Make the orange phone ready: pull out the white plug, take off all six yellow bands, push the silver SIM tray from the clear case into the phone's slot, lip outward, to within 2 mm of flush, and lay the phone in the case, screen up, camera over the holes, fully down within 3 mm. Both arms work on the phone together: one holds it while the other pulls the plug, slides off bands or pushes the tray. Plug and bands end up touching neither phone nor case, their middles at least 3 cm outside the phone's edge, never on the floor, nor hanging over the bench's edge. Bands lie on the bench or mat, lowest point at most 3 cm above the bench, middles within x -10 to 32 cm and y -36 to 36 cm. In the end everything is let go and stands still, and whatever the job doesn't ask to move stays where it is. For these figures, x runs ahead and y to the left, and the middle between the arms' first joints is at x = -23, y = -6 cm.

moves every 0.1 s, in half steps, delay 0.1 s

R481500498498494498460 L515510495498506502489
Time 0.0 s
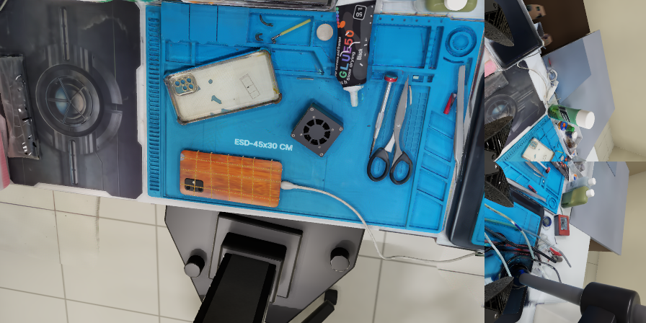C611 R580643197483560578598500521093e528634103 L357609209544557569585499447092e354620111

R460500494497486496460 L533522492499512504489
R418502487495470493460e509488443 L568546481495522507491
R386504481492460491460e516480426 L595564473494532509500e521490439
R369508475488454488470 L612574468492538512500e515476430
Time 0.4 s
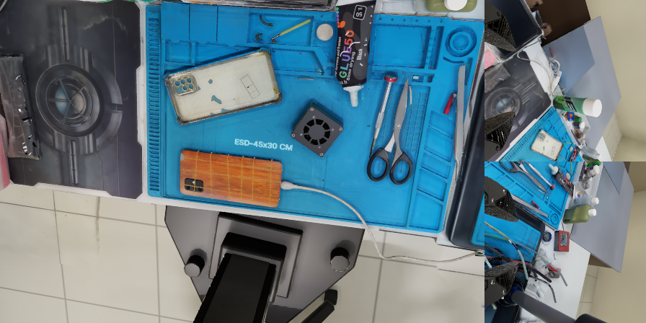C611 R566642195472563572592497539048e529632096 L370616207551560562576502435081e357620106

R361506476488450488480 L611580462491538514500
R359504477489450488490e539470448 L619580463490540512500
R359504477489450488500e556462452 L621580462490540512500
R360516470488448488500 L621580462491542514500
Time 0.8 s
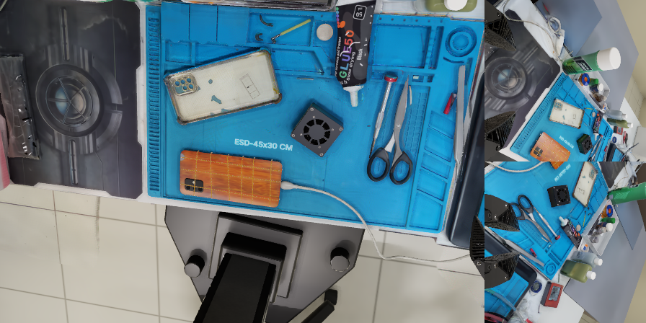C611 R542643192458570557576494564029e534628087 L388629201557568547559506419081e357616098

R360522474488448488500 L623578460491544514500
R367542475489450488500e568468505 L622578458490544512500
R369556477490448490500e574468522 L622580458490544512500
R374568472486448491500 L620582458490542512500
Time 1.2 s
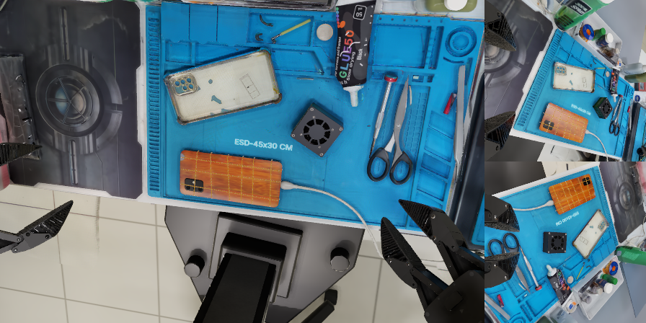C611 R515649187448578535549494587029e546623087 L411644195560576527534506406081e348611103

R375570477488448488500 L618582459491544514500
R388562481492454489500 L614580459491544514500
R401554483492460491500 L609576462492542514500
R437534488495474495500e518500560 L584560471494532511500
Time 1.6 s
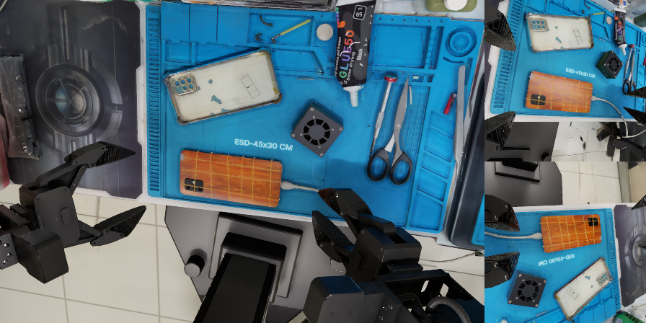C611 R492662183446584511518498598029e554621098 L434660189557582505506503400081e341611128

R464516495498484498500e518492539 L563546480496524509500
R492506500500494498500 L533524490499514504500
R496502501 L513508493
hold
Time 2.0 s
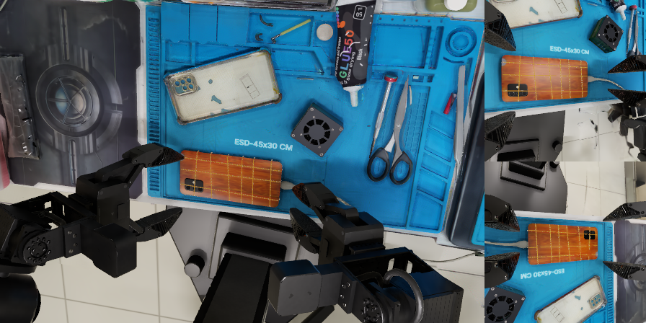C611 R486665182447585504508500600029e556621105 L445668185553585496492500400081e345615143

hold
hold
R496508503 L500506502
R493514503 L500512502
R485526505500498500500 L501522504500496500500
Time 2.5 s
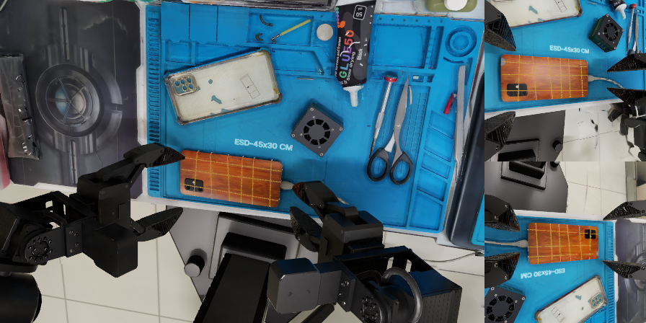C611 R486666182447585504508500600029e556621106 L445668185553585496491500400081e345615143

R479534506 L501532504
R480536504500498500500 L502534502
R484532503e495504507 L500532502
R492522502e499502506 L502524498
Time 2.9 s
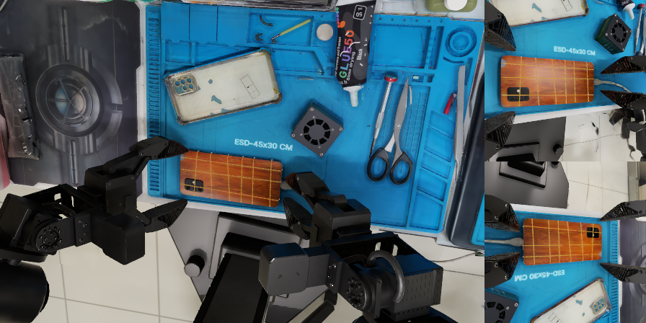C611 R482673183447585504507499600028e554623106 L445675187553585497493501400081e346616141

R498516498 L499520496
R500508500 L502512498
R497506496 L500508498
R497502496498498500471 L502502500500498500460
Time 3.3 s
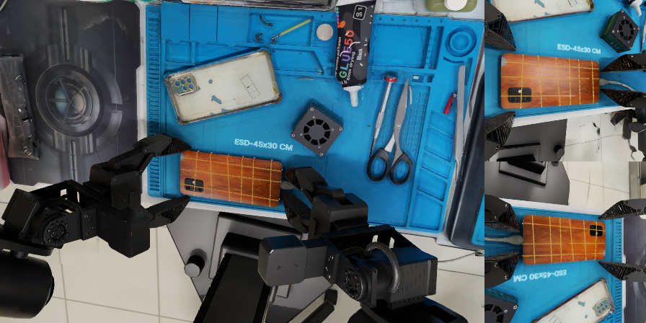C611 R482675184448585504507499600028e554623107 L445677186553585497493501400081e346616140

R497502496498498500471 L502502498498498500460
R498500500500498500480 L504500497498500500460
R498500500500500502488 L504498497500500500460
R498500500500500502488 L504498497500500498460
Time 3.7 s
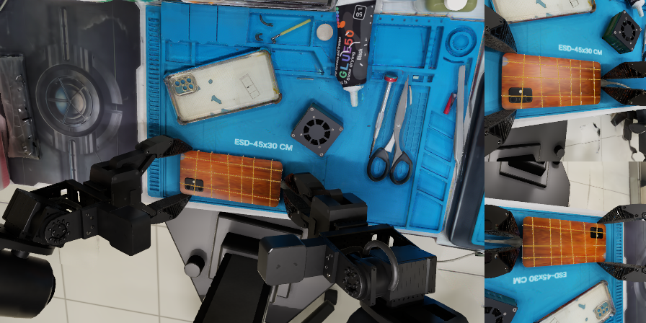C611 R482676183447585503506500600012e554623107 L444677187552585497494500400073e346616140

R498500500500500500488 L503500495500500498460
L503500495
L504498497
L504498497
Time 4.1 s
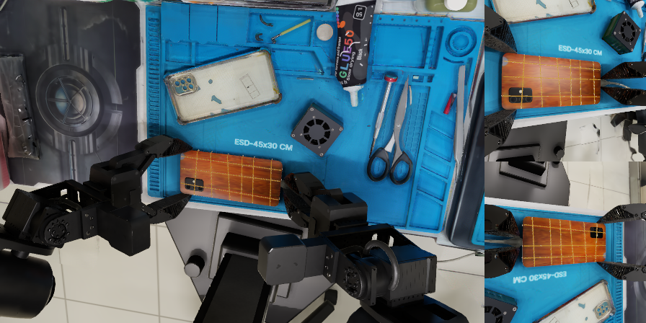C611 R482676183448585503506500600012e554623107 L444677187553585497494501400073e346616140

L502500498
L502500498
L504498497
L504498497
L502500498
L502500498
L504498497
L504498497
L502500498
L502500498
R504500499 L504498497
R508500498 L504498497
R526500499 L502498498
R540500498 L502500498
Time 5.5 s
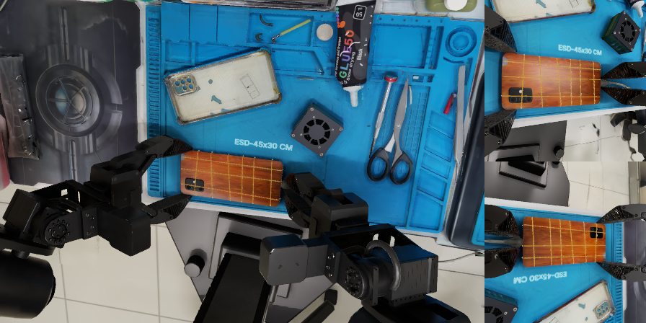C611 R482675183447585503506500600012e555622106 L445677186553585497494500400073e346617140

R572502502
R593504506 L496502501
R601504505 L496496503
R598502503 L496492501
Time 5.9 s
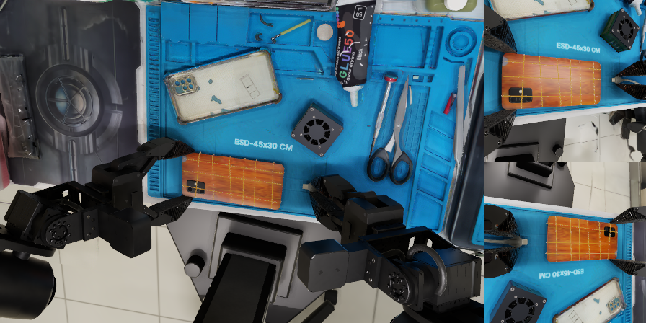C611 R497675183446584503505500600012e560617102 L445677186553585496494500400073e346617140

R576502503 L498482498
R553504502 L497476496
R526502499500500498518 L499474496
R516502499500500498518 L500476498
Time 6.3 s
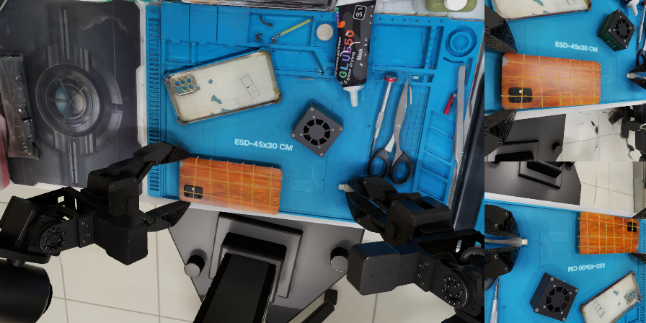C611 R506675184447585504506500600013e564613099 L445674184553585496494499400073e346616140

R508500498500500500516 L500484500
R506502499498500498508 L498490502
R506502499 L499496504
R506500499 L499498504
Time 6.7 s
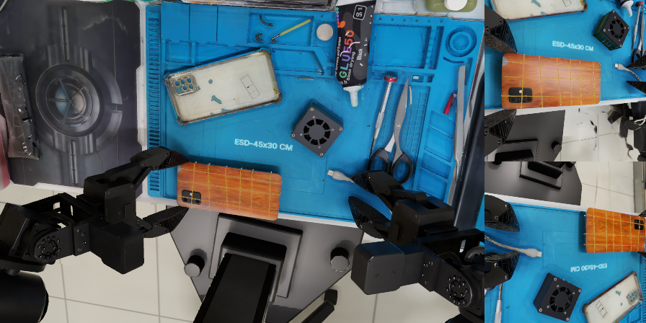C611 R507675184447585503506500600029e564613099 L445672183553585496494500400073e346616140

R506500499 L499498504
L499498504
hold
hold
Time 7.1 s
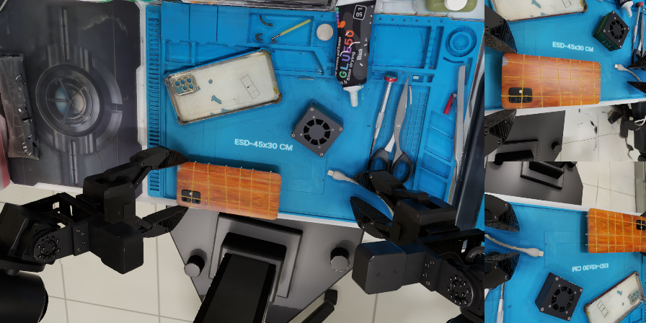C611 R508675184447585503506500600029e564613099 L445672184553585497494500400073e346616140

hold
hold
R490484500501500504540
R482468501502502508540
R447454502503502516540
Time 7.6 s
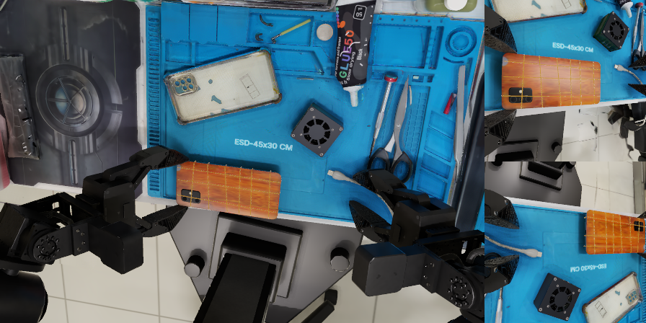C611 R507674183446584503506500600046e564613099 L445671184553585497494500400073e346616141

R418450498502500522532
R385468494501498526521
R367486495503500526512
R364498492503500526505
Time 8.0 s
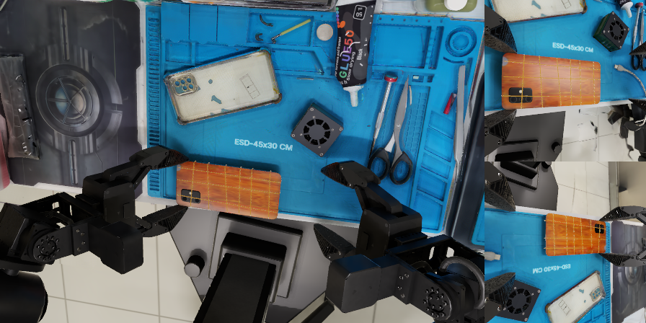C611 R489667183434575505507500600085e559618099 L445671184553585497494500400073e346616141

R372500490503498524500
R405510496501498516500
R432516497500498510500e456526503
R458522502e466520503
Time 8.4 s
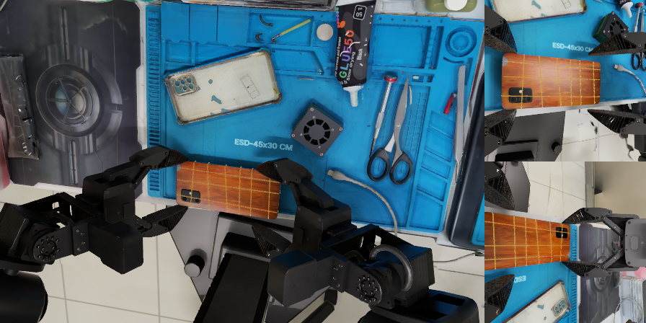C611 R468668182425566505506500600088e549625099 L445671184553585497494500400073e346616141

R465524501
R478520502
R484512503
R493504503500502500484
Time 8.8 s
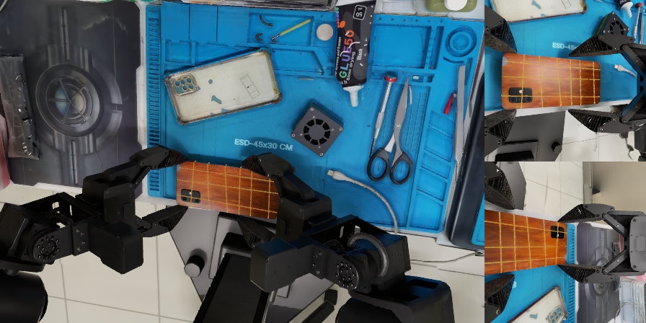C611 R462672182424565504506500600088e544628100 L445671184553585497494500400073e346616141

R496500503500502500484
R496498503502500500486
R496498501502500500494
R496500501500500500495
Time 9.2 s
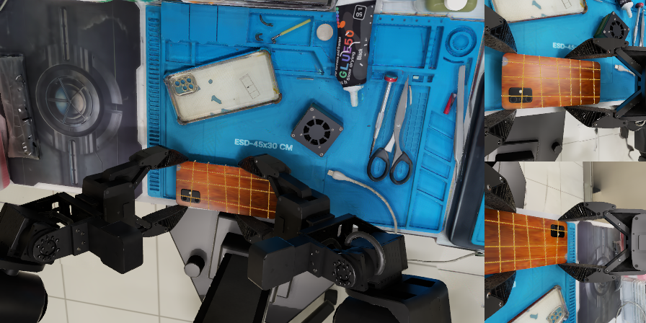C611 R462673182424565505507500600077e544628100 L445671184553585497494500400073e346616141

R498498500500500502495
R498498500500500502495
R498500498500500500505
hold
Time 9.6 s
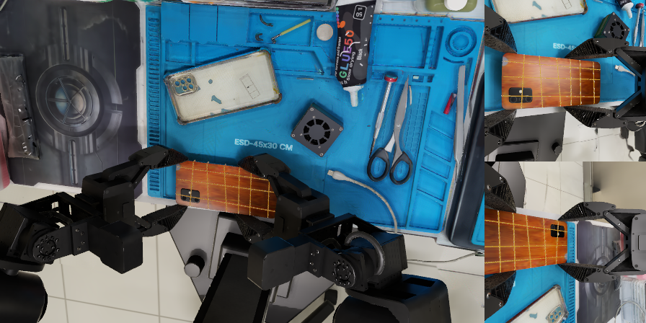C611 R461673182424565505507500600077e544628100 L445671184553585497494500400073e346616141

hold
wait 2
R502498500 L498500498
R508498498501500504500 L494500499
R518498499501500506500 L486500501
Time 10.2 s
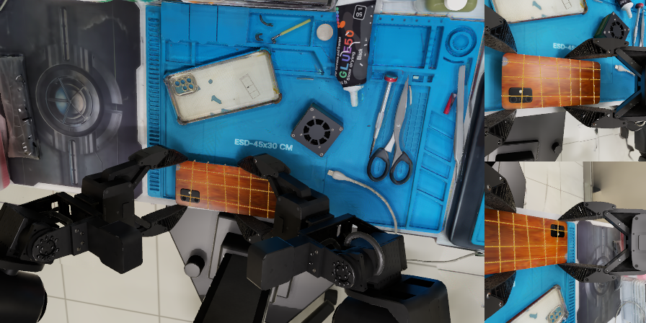C611 R461672182423564505507499600077e544628100 L445671184553584497494500400073e345615140

R528502499499500506500 L478502500
R539506503 L468506504
R550508505500502500500 L463510507
R548508505 L463508507
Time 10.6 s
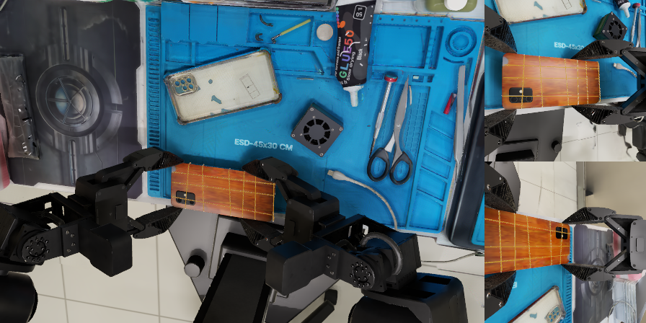C611 R465671181420560504505500600077e546626098 L442670184555584497493501400073e343613137

R547508503 L464508505
R543506500 L468506502
R541504500 L468506502
R537510501 L472506503
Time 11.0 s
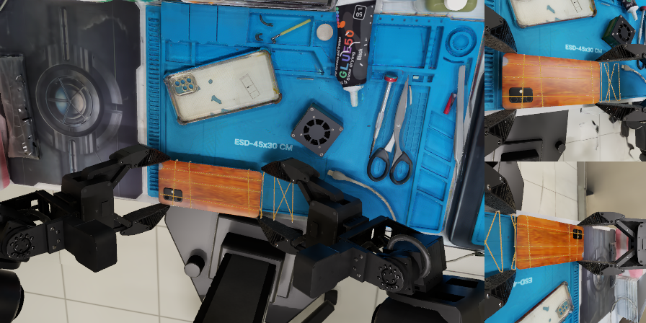C611 R471672181420560505506499600077e548624096 L437671184554584497493501400073e340610135

R533516502499502494500 L476506503
R525522501498502492500 L484506501
R517524503499500494500 L488504502
R511520504 L492504502
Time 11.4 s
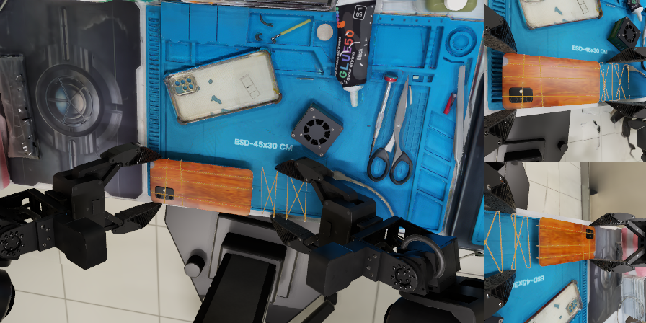C611 R476675181421562505506500600077e550623095 L434671185554584497494501400073e338608133

R511512504 L494504499
R509506504501502496514 L496504499
R507504505499502496507 L494504501
R506502501500500498505 L496504501
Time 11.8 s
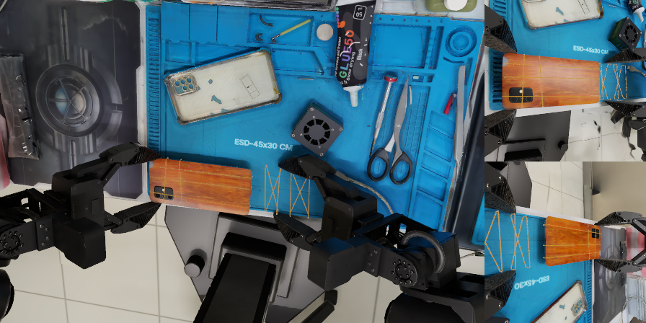C611 R476676181422562505506500600081e550623096 L434671185553584497494500400073e338608133

R507500503
R507502503
R507502503
R505502503
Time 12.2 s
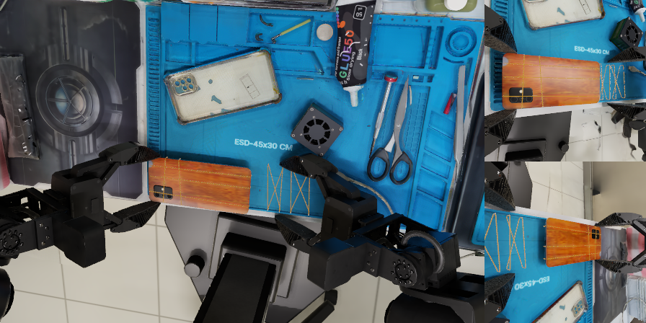C611 R476676181422563505506500600085e550623096 L433671185553585497494500400073e338608133

hold
hold
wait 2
R502492500 L501496504502502498490
R506482497 L503494507501504496490
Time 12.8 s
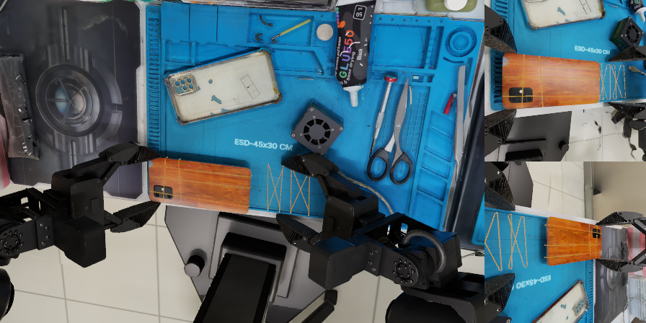C611 R477676182422563505506500600085e550623096 L433671185553584497494500400073e338608133

R506464497494506503460 L505490517504508489490
R505454493487510507460 L509486525505512485490
R501448496476522515460 L504484532507512482490
R498448498467532521465 L507482533509512482490
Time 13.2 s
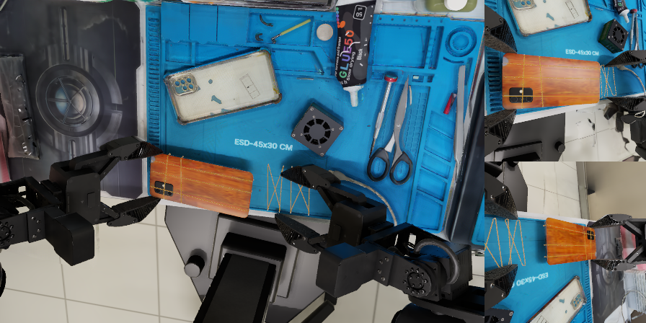C611 R479668181420560506515511598049e549623094 L436668189562579495485506401073e337607132

R496450499462536524479 L507484533509512482490
R496450501460538524488 L510482531506514480490
R494450501458540525495 L508482533506514480490
R494448501458540525500 L509480537508512480490
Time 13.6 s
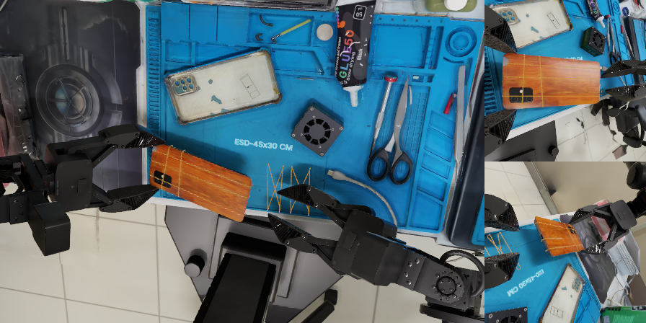C611 R479660181414550511534540585029e543626092 L437666193570571492477512404073e338607132

R494448503460540524500 L511480535508512480490
R497448507460540524500 L511480535508512480490
R494452509459540522500 L510484531507512484490
R492454510468540527500 L509486527506510487490
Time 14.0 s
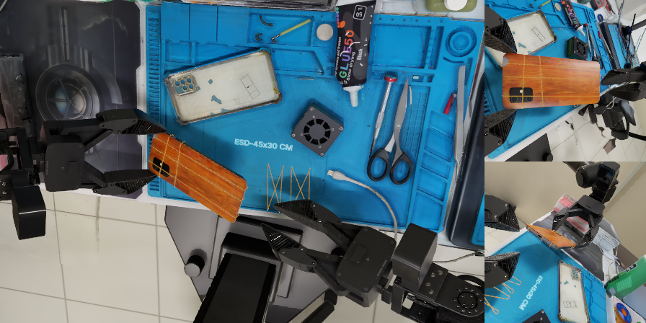C611 R478651180411540522545570555028e533630093 L439662199578562489470521407073e340610135

R493472507478524512500 L507488515502504491490
R491482508466530515500e544484494 L505494507
R480476510453542521500e525486481 L505494503501502496490
R476472511450544524500e520482468 L505494503
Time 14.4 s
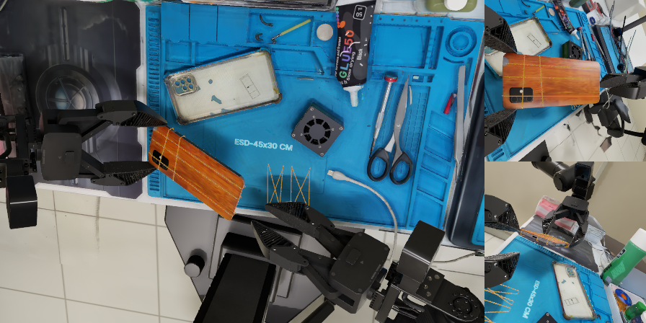C611 R474649182412537529546579540028e533630093 L440661202580559487468524409073e342612137

R478472510448546526500e521476453 L503496504
R491478506456536523500e519480460 L504494501
R498492498466524515500e513486471 L504496501
R501504494481510508500 L502496502
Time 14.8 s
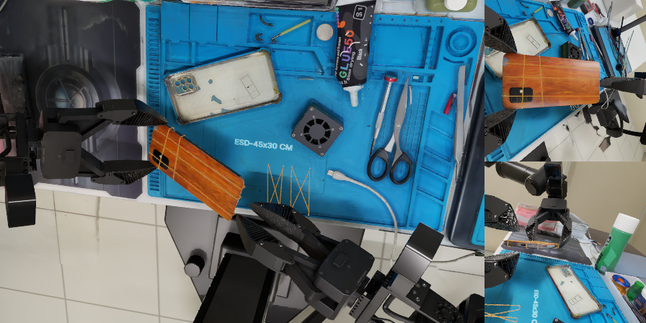C611 R471645185414534539542589515028e536628089 L440661202580558487468525409073e342612138

R497504494494500503500
R497502496
hold
hold
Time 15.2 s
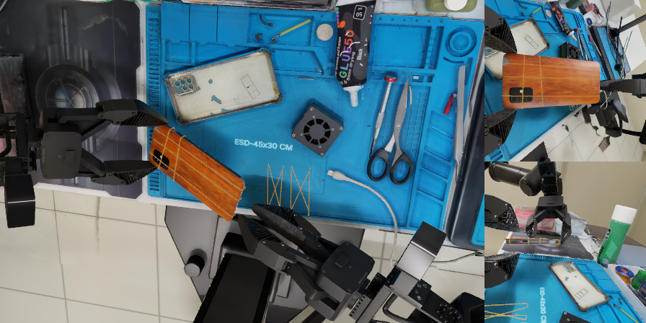C611 R471645184415534539541591510028e537627087 L440660202581558487467525409073e342612138

hold
R494500501
R490504502
R476510511e512494498
R463514517502502500500e511496502
R453516511
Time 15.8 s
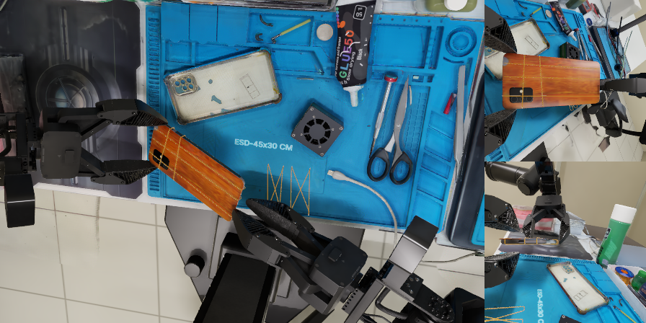C611 R468647186415534540541591510028e537627088 L440660202581558487467525409073e342612138

R454512513
R468508514
R482506510e508500509
R493502505500500500471e513496504
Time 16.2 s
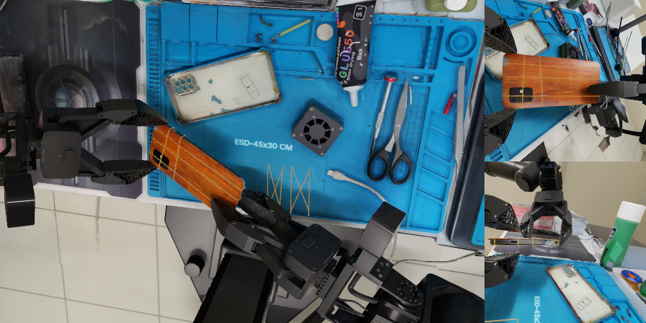C611 R461649188415534540541591510028e535629089 L440660202581558487467525409073e342612138

R498502498500498500471
R500500500500500500479
R500500500500500500492
R500498500500500500492
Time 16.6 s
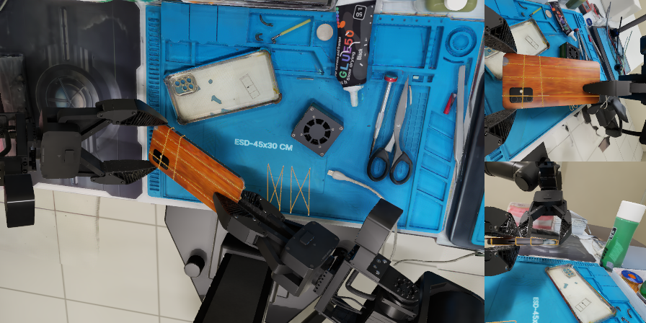C611 R460650188415534539541591510008e536628090 L440660202581558487467525409073e342612138

R500500500500500500492
R500500502
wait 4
L500500498498500500517
L500500498498500500517
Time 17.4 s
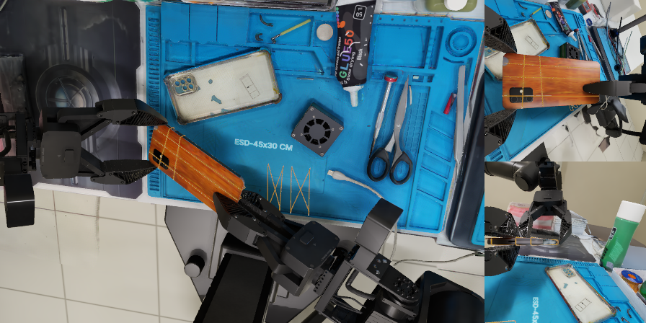C611 R460650188415534539541591510008e536628090 L440660202581558487468525409073e342612138

L500500500500500500515
L500502500500500502508
hold
hold
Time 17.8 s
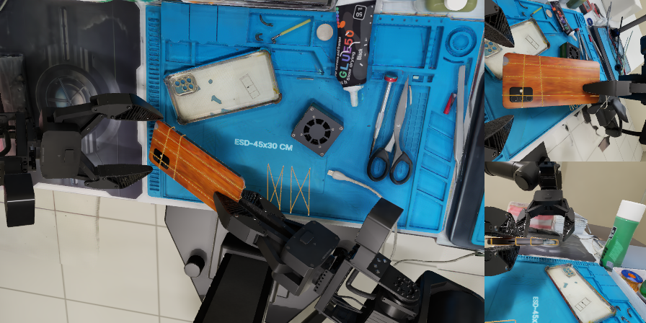C611 R460650188415534539541591510008e536628090 L440660202580558487467525409090e342612138

hold
hold
L506498497
L511496496
L522492490
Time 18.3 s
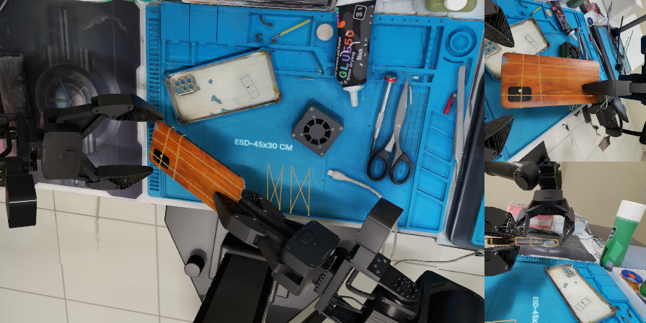C611 R460650188415534539541591510008e536628090 L441660202580558487467524409090e342613138

L532490486
L537488483
L538488484
L526490489
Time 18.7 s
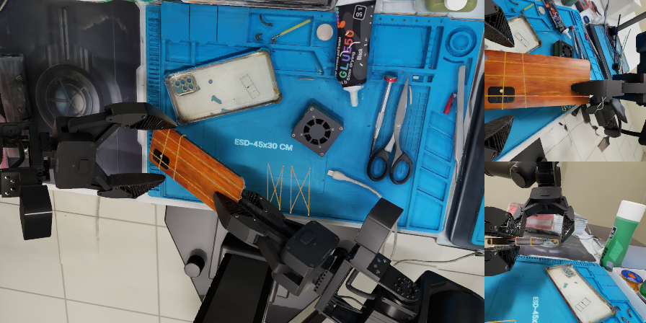C611 R460650188415534539541591510008e536628090 L446659199580559487467524409090e343614138

L517492493
L508498498502498500482
L504498499502500500482
L502500498500500500485
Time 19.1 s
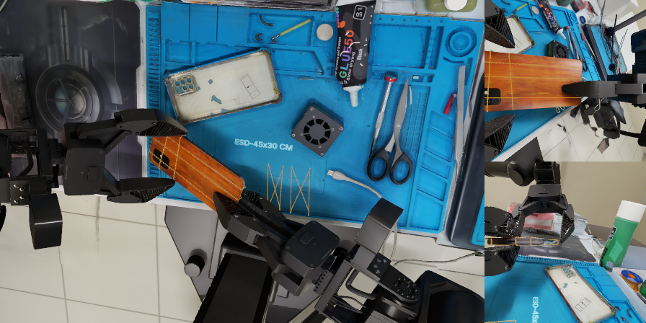C611 R460650188415534539541591510008e536628090 L449657198580558488468525409083e344615138

L500500498498500500493
L500500498498500500495
L500500498500500500495
L500500500500500500495
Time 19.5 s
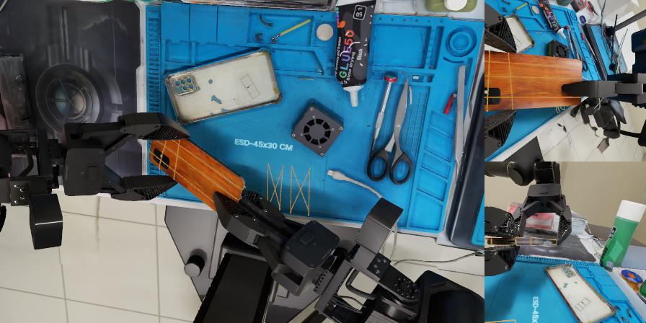C611 R460650188415534539541591510008e536628090 L449657198580559488468525409077e344615138

L500500500500500500505
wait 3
L494504503
L487506505499500496500
L472512512497502493500
L459520520495502493500
L448526528495500495500
